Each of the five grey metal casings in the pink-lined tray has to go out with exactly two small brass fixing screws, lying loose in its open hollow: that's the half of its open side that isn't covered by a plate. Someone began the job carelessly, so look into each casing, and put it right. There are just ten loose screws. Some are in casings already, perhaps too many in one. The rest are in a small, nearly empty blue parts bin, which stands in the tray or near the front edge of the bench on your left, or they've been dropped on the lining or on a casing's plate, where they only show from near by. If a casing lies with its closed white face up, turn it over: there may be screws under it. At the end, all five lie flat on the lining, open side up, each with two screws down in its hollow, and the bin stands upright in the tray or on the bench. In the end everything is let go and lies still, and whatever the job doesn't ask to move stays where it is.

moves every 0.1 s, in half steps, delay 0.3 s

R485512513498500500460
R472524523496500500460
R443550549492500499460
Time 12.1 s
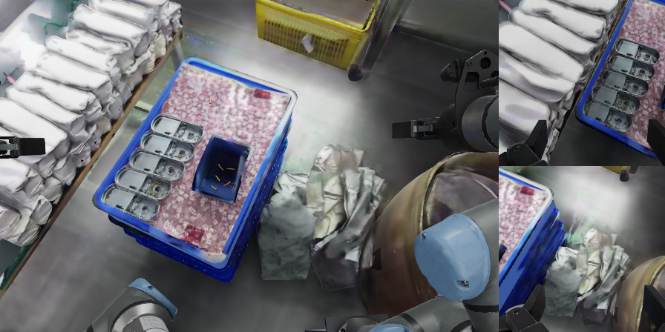C564 R579638334498588548600500504087 L398636324497587548600501504088

R427566563490500499460
R410580575488498499466
R408582577488498499476
R406582579488498499491
R406582579488500499500
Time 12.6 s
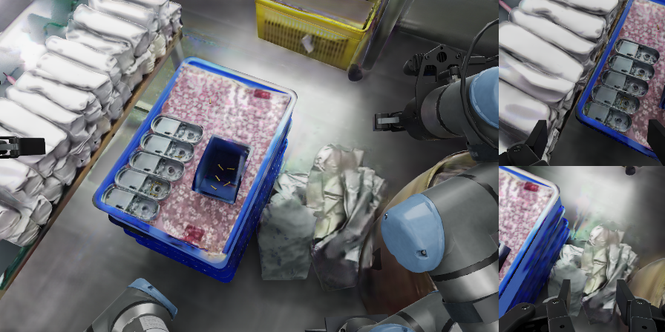C564 R567649345498591542600500505028 L398636324497587548600501504088

R404580579488500499500
R404582579488500501500
R404580579488498501500
R406580579488498501500
R404580579488498499500
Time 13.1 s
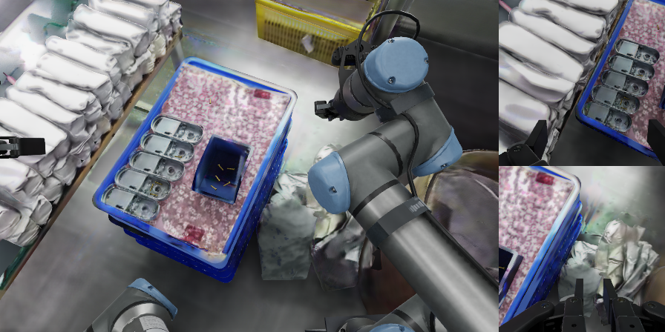C564 R545669363499594533600500505020 L398636324497587548600501504088

R404582579488500499500
R404582579488500499500
R404582579488500499500
R404582579488498499500
R404582579488498499500
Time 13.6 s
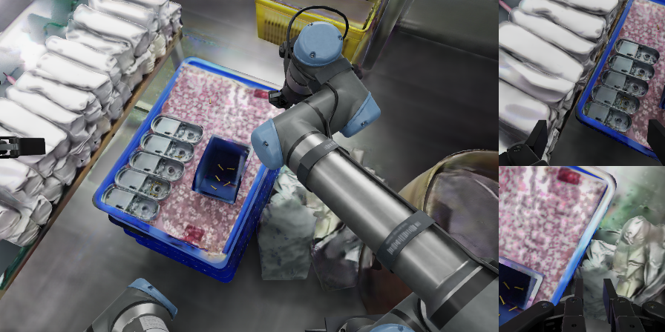C564 R526686379499597525600500506020 L398636324497587548600501504088

R406584579488498499500
R404584579488500499500
R404582579488500499500
R404584577486500501500
R406584577486498501500
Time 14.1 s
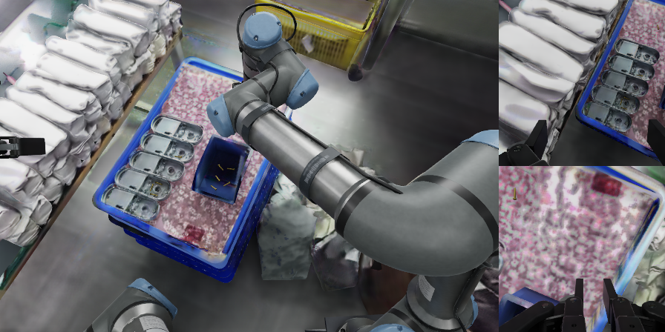C564 R502706399499599515600500507020 L398636324497587548600501504088

R404584577488498499500
R408582575488498499500
R410580573488500499500
R430562557490500499500
R448548541494500499500
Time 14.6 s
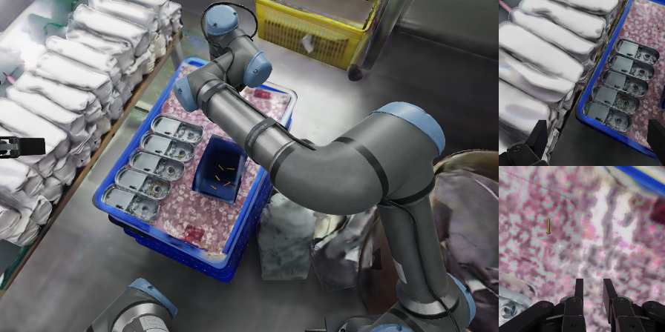C564 R480725417500600505600500508020 L398636324497587548600501504088

R474524517
R489512507
hold
hold
hold
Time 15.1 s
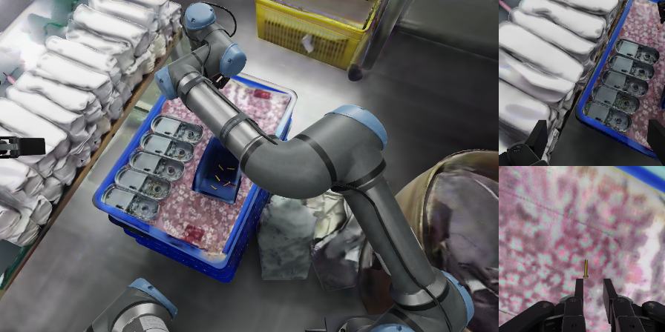C564 R470734426500600500600500508020 L398636324497587548600501504088

hold
R494520501500502500500
R488538503500506500500
R490554503
R492552503
R498534502
R500518500
hold
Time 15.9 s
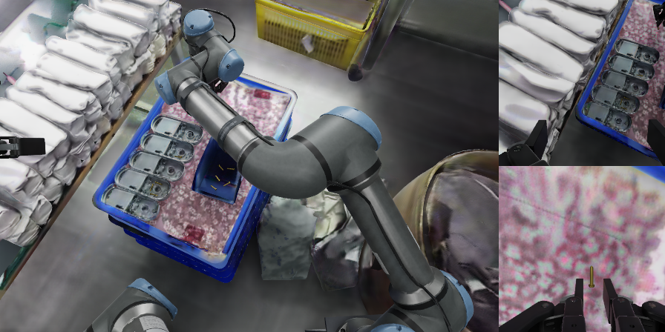C564 R468741426500600500600500505020 L398636324497587548600501504088

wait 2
R500504500
R500506500
R500508500
R500506500
R500506500
R500506500
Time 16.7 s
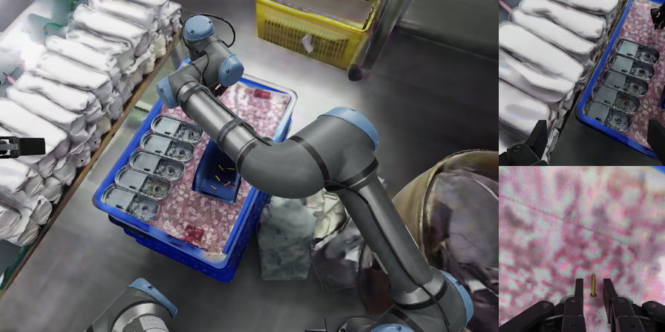C564 R468744426500600500600500505020 L398636324497587548600501504088

R500506500
R500500500
hold
hold
R500498500
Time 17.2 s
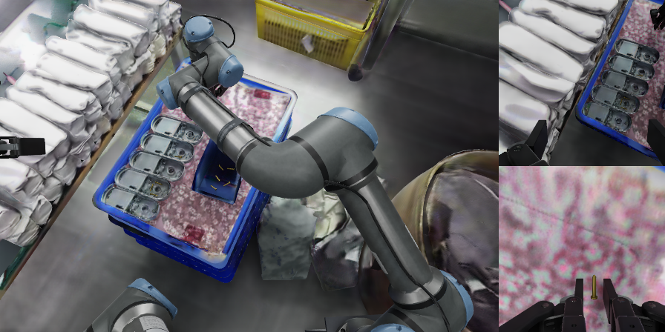C564 R468745426500600500600500505020 L398636324497587548600501504088

hold
R500498500500500500481
R500500502500500500480
R500500502500500500483
R500500500500500500495
R500500500500500500495
R500500500500500500495
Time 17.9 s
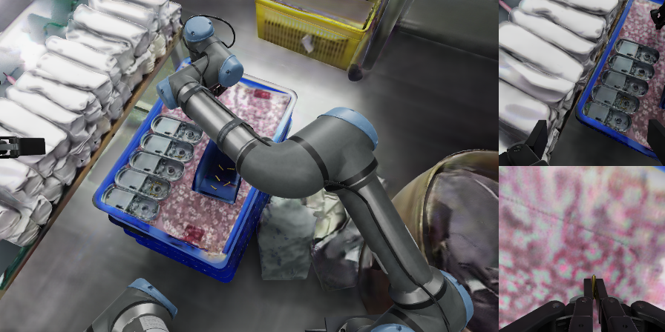C564 R468745427500600500600500505005 L398636324497587548600501504088

hold
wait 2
R500484500
R500468500
R498446496
R496430496
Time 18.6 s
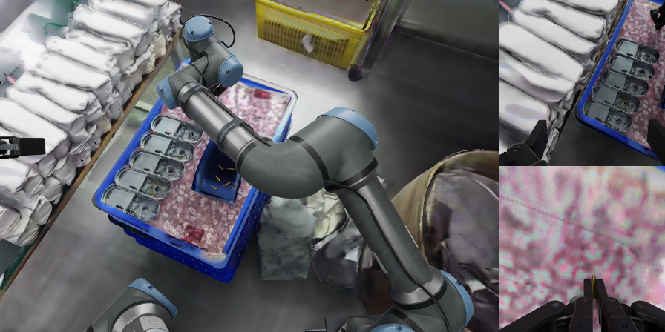C564 R468745426500600500600500505005 L398636324497587548600501504088

R485442454502504500495
R474458415502506500495
R468476380500510500495
R466478378500510502495
R466482378500510502495
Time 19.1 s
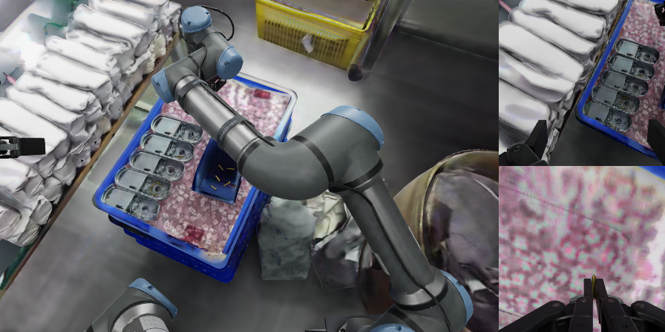C564 R467735422500600500600500504005 L398636324497587548600501504088

R467482384502508500495
R477486413502506500495
R482488438
R491492471
R495494485
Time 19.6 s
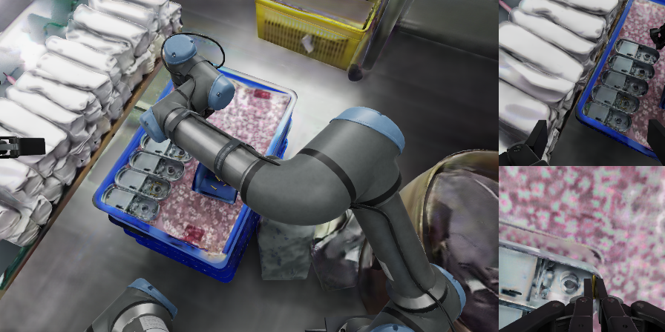C564 R460732395500600500600500496005 L398636324497587548600501504088

R500496500
R500496500
R500494500
R500494500
hold
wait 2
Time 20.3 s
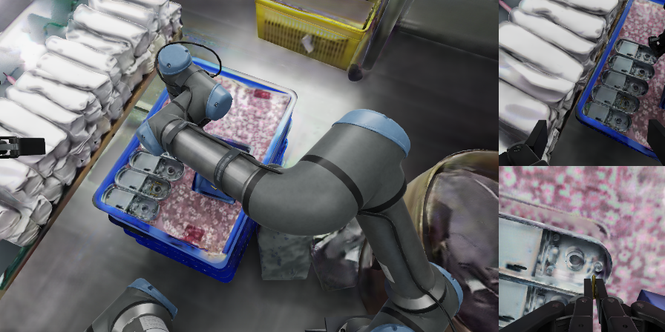C564 R458731389500600500600500496005 L398636324497587548600501504088

hold
R497516508498502500495
R497534514498504500495
R496548518
R498550516500504500495
R499532510
R500518504
R500506500500500498514
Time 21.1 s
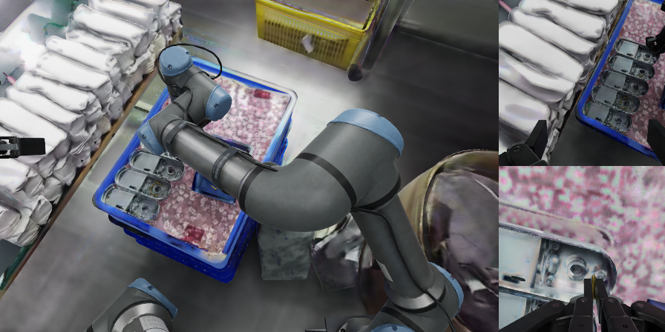C564 R458736391500600500600500494005 L398636324497587548600501504088

R500504500500500498508
R500486498498500500508
R496468496
R485462454478504504506
R474464417459508506506
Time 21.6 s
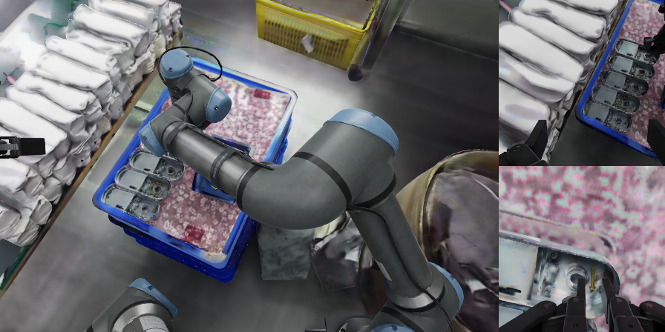C564 R458738392500600500600500493013 L398636324497587548600501504088

R462476380443512508505
R462486374439512510500
R461494367437514510500
R459492367435514510500
R460492373439512510500
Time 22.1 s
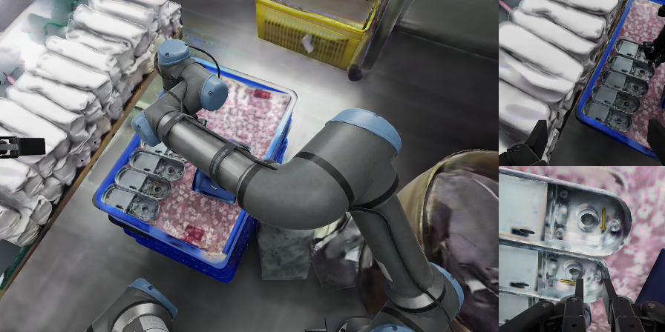C564 R452731373494595469599502487019 L398636324497587548600501504088

R460490377441510510500
R471494405455508508500
R481498430466506503500
R491502467484504500500
R495504485494500499500
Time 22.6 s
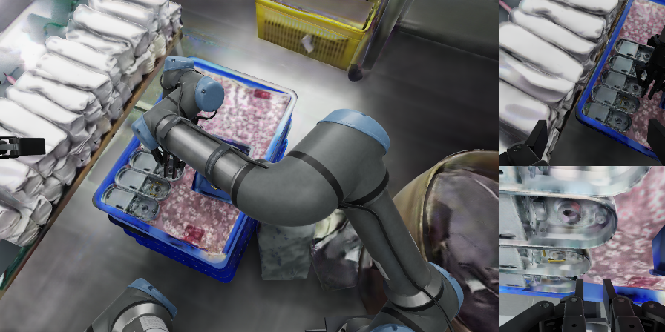C564 R444728347483572433597501477019 L398636324497587548600501504088

R500504500
hold
hold
hold
hold
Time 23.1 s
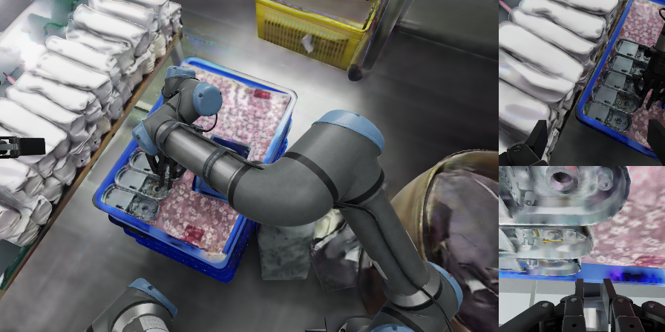C564 R442728341481564426597500475019 L398636324497587548600501504088

R500518500
R500534500
R500546500500502500500
R502548500
R502540500
R502532500
R502518500
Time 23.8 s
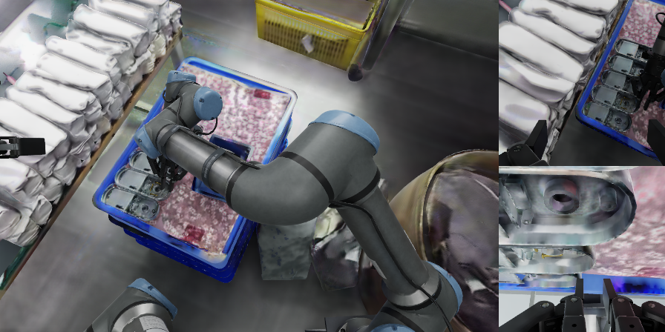C564 R442735341481565426597500475019 L398636324497587548600501504088

R502510500
R502504500498500500481
R502504500498500500481
R502502500500500500483
R500500502500500500493
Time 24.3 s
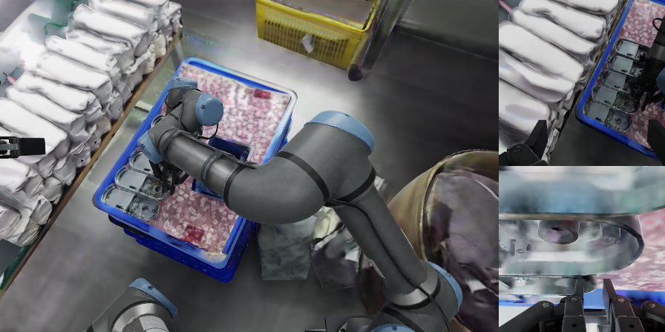C564 R442739340481564426597499475017 L398636324497587548600501504088

R502500502500500500493
R502498502500500500493
R500500500
R500480500
R500458500
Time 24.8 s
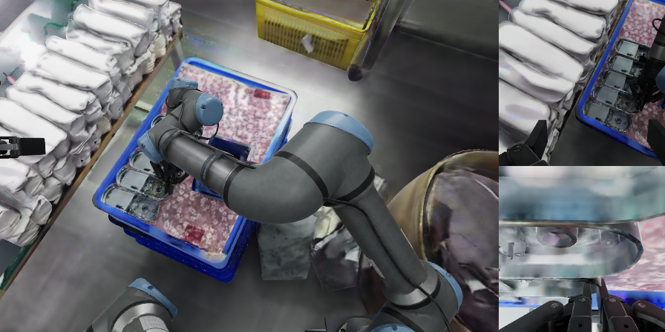C564 R442739341481564426597499475007 L398636324497587548600501504088

R500434500
R498422502
R520438538519510494493
R543458575538520486493
R565480609555530477493
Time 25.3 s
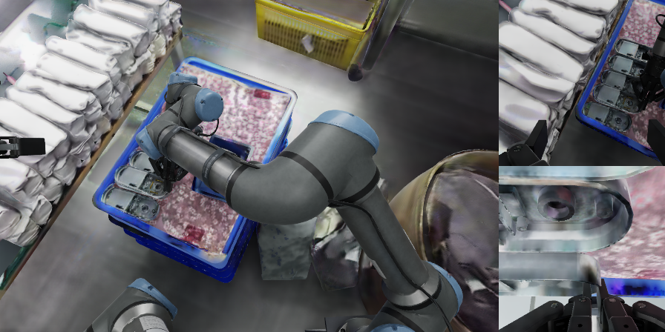C564 R442732340481564426597499474007 L398636324497587548600501504088

R571488614557530474493
R574494620559532472493
R574494620559532472493
R571496618559532470493
R567500615558530468493
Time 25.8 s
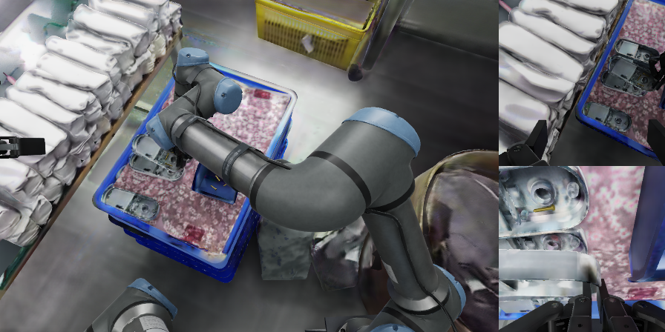C564 R455726362483590459589497455007 L398636324497587548600501504088

R561504611554530461493
R558506606551530457493
R554508604549530455493
R552514604547528454493
R543520589547524452493
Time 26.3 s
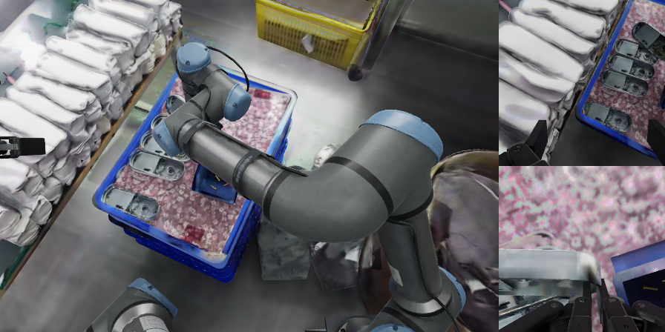C564 R471727389506600505574499433007 L398636324497587548600501504088

R535526574547520450493
R521532552546516446493
R512534541544512444493
R500528522542508442493
R493520509542504440493
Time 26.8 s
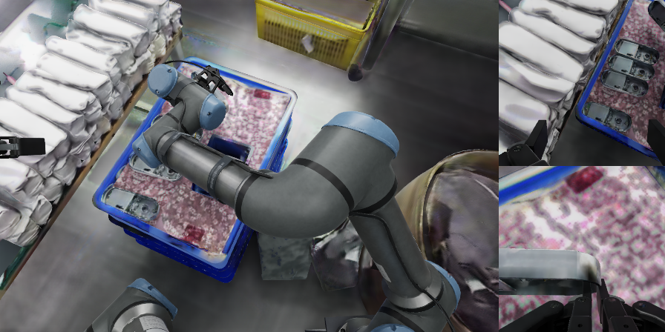C564 R481731407542584533561501421007 L398636324497587548600501504088

R488510499537500447493
R488508497530500457493
R492504495516500478493
R494502499507500491493
hold
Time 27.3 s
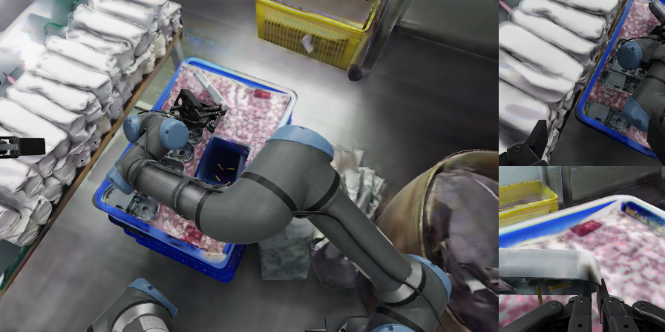C564 R481736411575540553557501418007 L398636324497587548600501504088

R498496500
hold
hold
R498496500
hold
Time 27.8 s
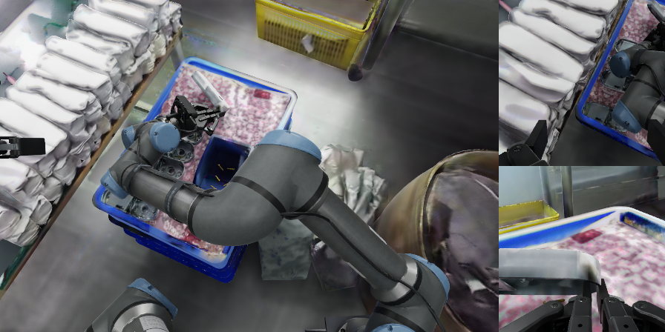C564 R481737411576536554557501418007 L398636324497587548600501504088

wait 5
R504494496494502516493
R511488491489504529493
R522480486481508548493
R526478483476510558493
R526474481473510566493
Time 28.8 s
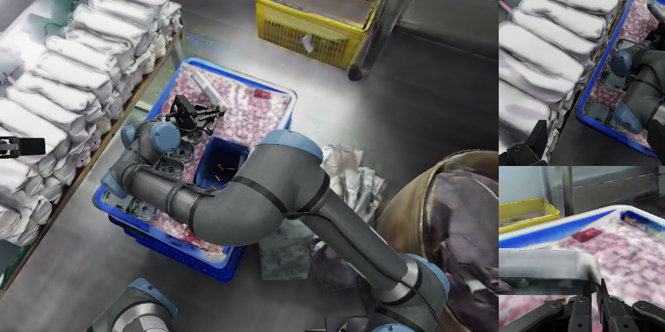C564 R480736410574540553557503418007 L398636324497587548600501504088

R526474481473508566493
R526476483475508564493
R526476481473510564493
R524478480473510564493
R524478480473510564493
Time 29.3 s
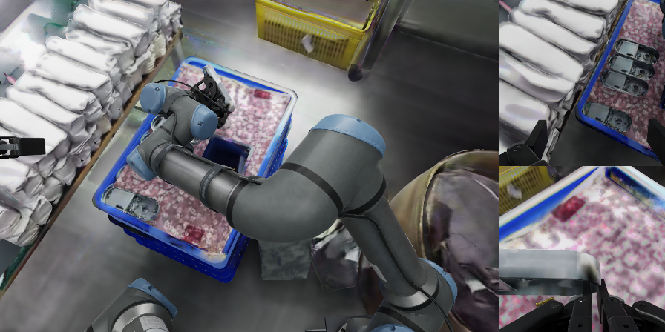C564 R486730406544582535547512412007 L398636324497587548600501504088

R526480481475510564493
R526480481475510566493
R526486479473510566493
R524488478473510566493
R526496479473510564493
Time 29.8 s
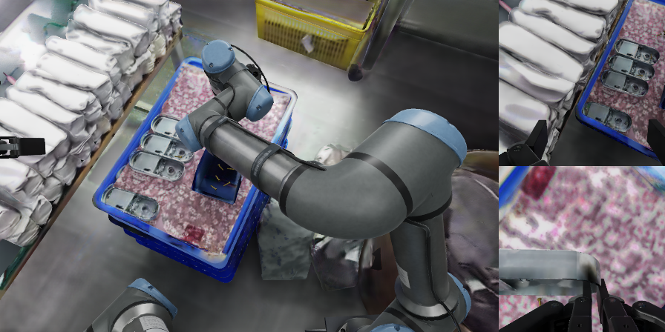C564 R491724401498599515532514406007 L398636324497587548600501504088

R528500479475510564493
R528518479475510564493
R530534477473510564493
R528552479476508558493
R526562481479508552493
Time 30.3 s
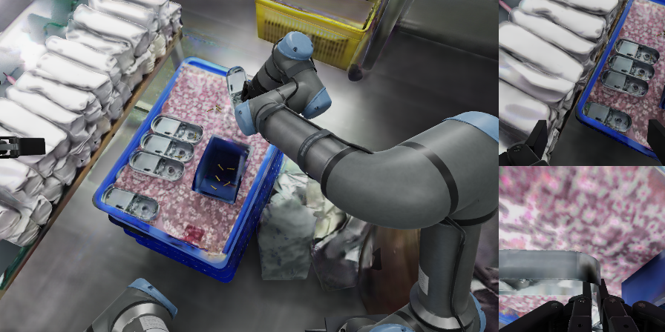C564 R496722397454589499520509402007 L398636324497587548600501504088

R515566487487504529493
R509562493493502511493
R502546498
R500536498
R500524498
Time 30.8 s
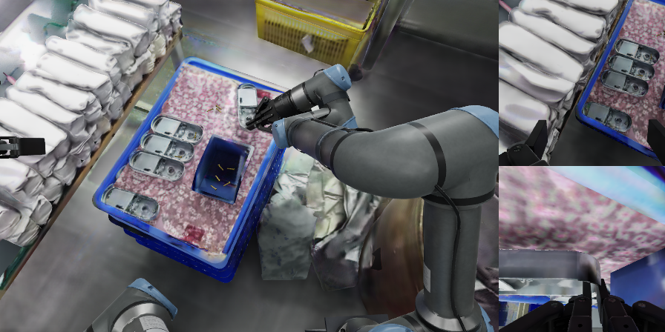C564 R501733393424564491513500401007 L398636324497587548600501504088

R500518498
R500512498498500500514
R500508498498500500512
R500506498498500500512
R500506498
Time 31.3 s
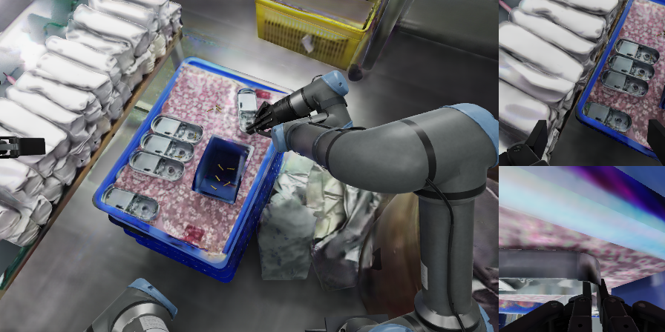C564 R501739393424564490513500401007 L398636324497587548600501504088

R500506498
R500504498
hold
hold
hold
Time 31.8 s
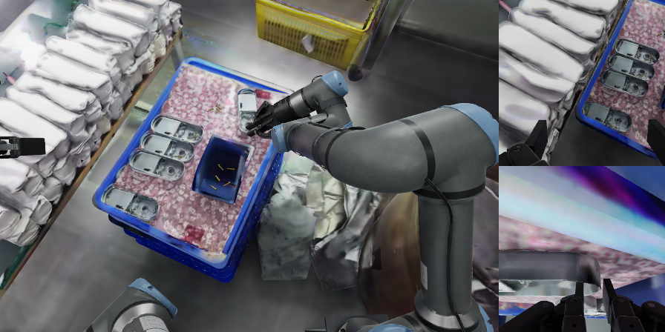C564 R501739393424564490513499401019 L398636324497587548600501504088

R500482500
R500464500
R495440506500504496500
R489430513499508490500
R464454535495522471500
R444482555490534455500
R431504565489542445500
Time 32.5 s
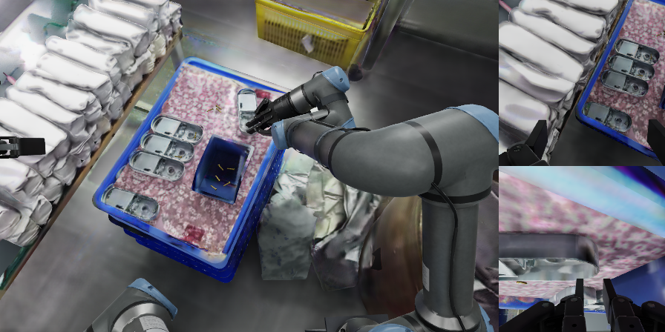C564 R500732393426566491510498401019 L398636324497587548600501504088

R433504566489542445500
R431504565489542445500
R431508563487544444500
R433510564487544444500
R433510562487544444500
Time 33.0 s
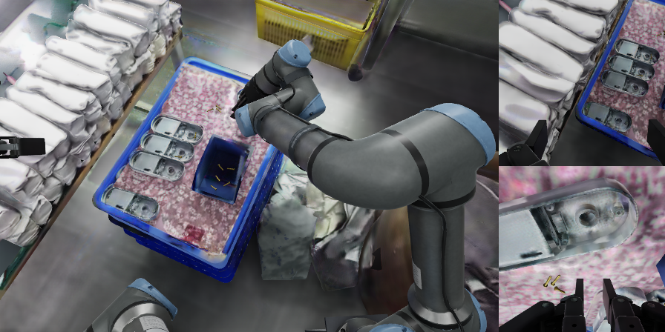C564 R486731407457590502478492403019 L398636324497587548600501504088

R444510553489536453500
R453506544492530461500
R476504524494516479500
R489502511499506492500
hold
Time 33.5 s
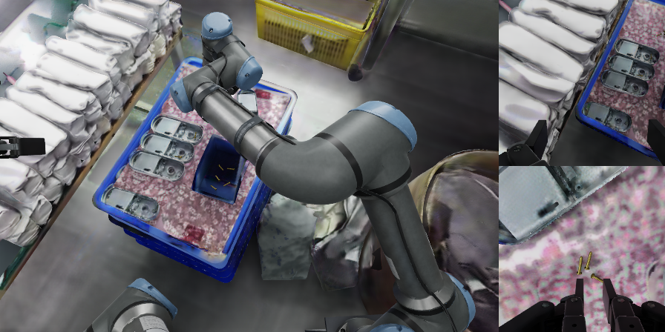C564 R473732419494600501449498414019 L398636324497587548600501504088

hold
R502494502
R502494502
R502494502
R500496500
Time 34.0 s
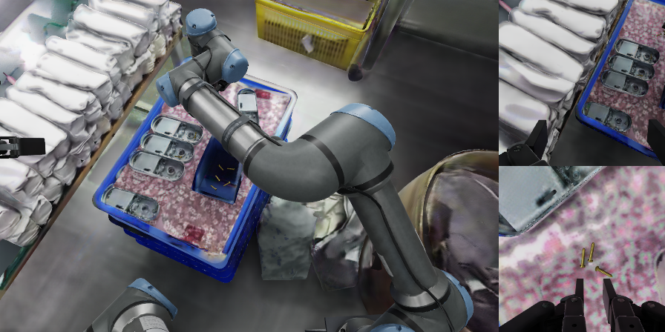C564 R471734421500600500445500417019 L398636324497587548600501504088

hold
hold
hold
hold
R511510495500502500506
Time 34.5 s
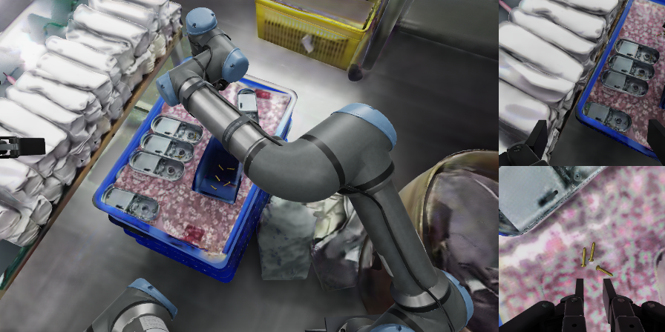C564 R471733421500600500445500417019 L398636324497587548600501504088

R523520488500504500506
R532542485500506500506
R532556485500508500500
R519556492
R508540497
R502522500
R502518498
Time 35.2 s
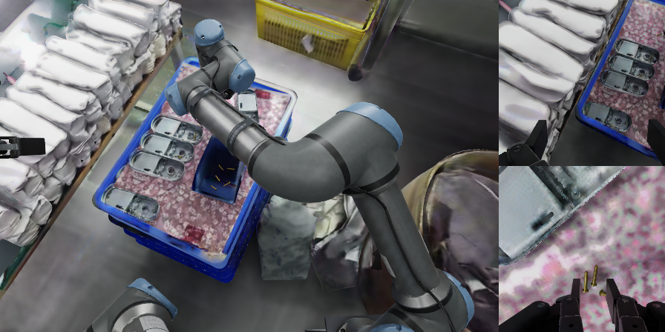C564 R476741418500600500442500419026 L398636324497587548600501504088

R502510498498500500475
R502508500498500500475
R502506500498500500477
R502506500500500500490
R502506500500500500491
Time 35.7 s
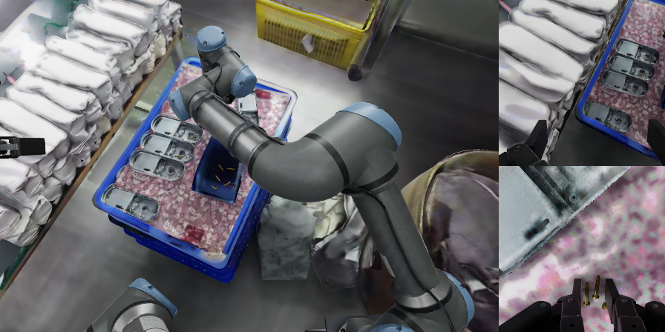C564 R476744418500600500441500419017 L398636324497587548600501504088

R502506498500500500491
R502504498
R502504498
R502504498
R502504498
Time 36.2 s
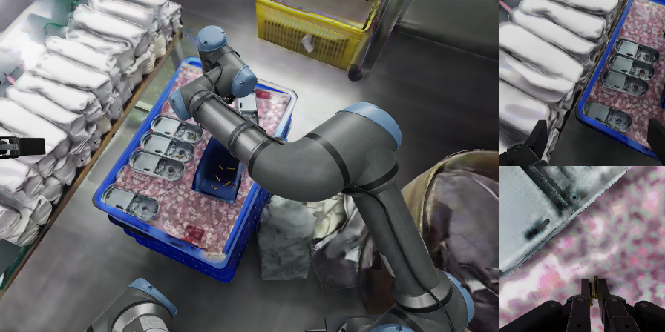C564 R476744418499600500441500419010 L398636324497587548600501504088

R502486498
R502468498
R504442496498498498491
R504426498500496500491
R539440470500466500491
R572460441502438502491
R601478418502416502491
R601482416502416502491
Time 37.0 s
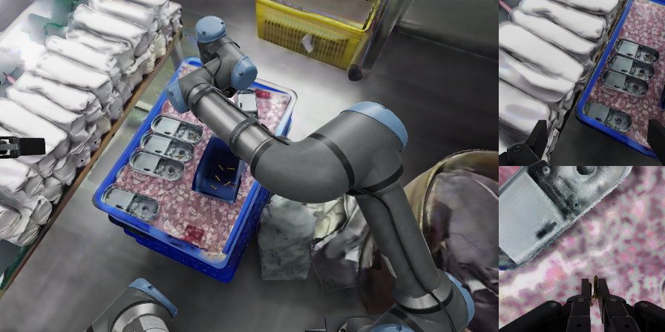C564 R478734417500600499446500416010 L398636324497587548600501504088

R581488434500434500491
R557490451500452500491
R526494479500478500491
R513496491500490500491
hold
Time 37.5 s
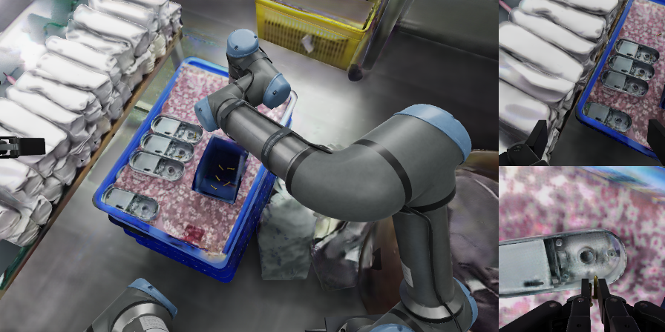C564 R498731400500600500500500400010 L398636324497587548600501504088

hold
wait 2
R506512499500498500491
R512526497500494500491
R517538496500494500491
R517540496500494500491
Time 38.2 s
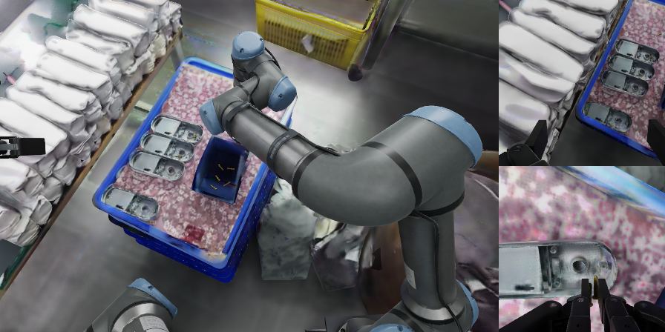C564 R500731399500600500504500400009 L398636324497587548600501504088

R511526495
R506514497
R500504498500500500514
R500502500500500500510
R498484500500500500510
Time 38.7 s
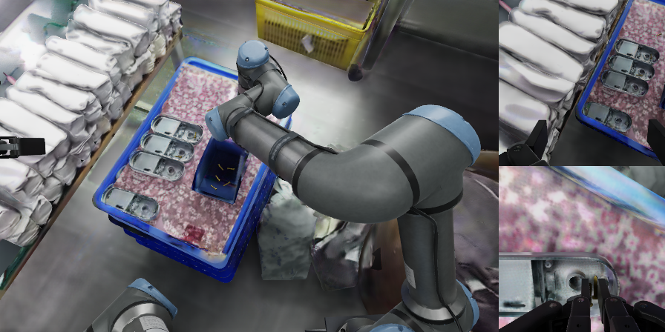C564 R503737398500600500508500400009 L398636324497587548600501504088

R496466502
R455464524500486500500
R417476544500474500500
R384496559500464500500
R382506558500464500500
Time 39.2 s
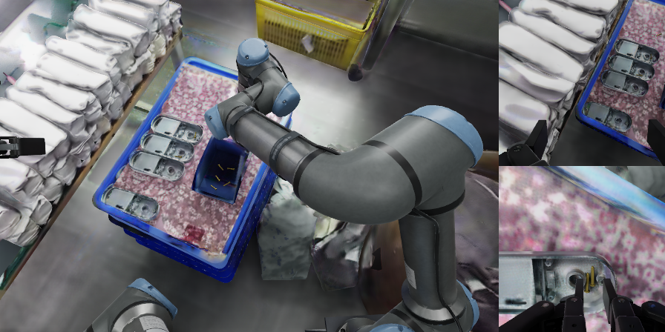C564 R502734399500600500509500400019 L398636324497587548600501504088

R382510558500464500500
R388508555500466500500
R413508542500474500500
R437506530500480500500
R471504513500490500500
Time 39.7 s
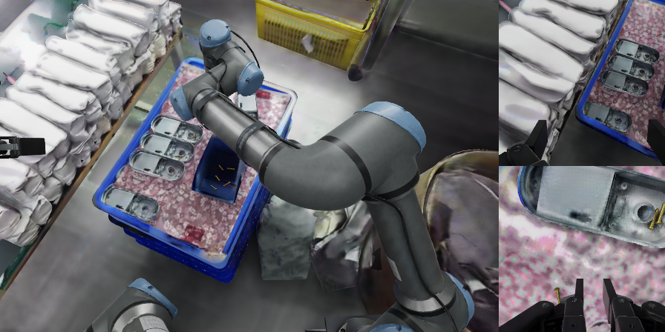C564 R475733413500600500537500407019 L398636324497587548600501504088

R485502505
hold
hold
hold
R502510502
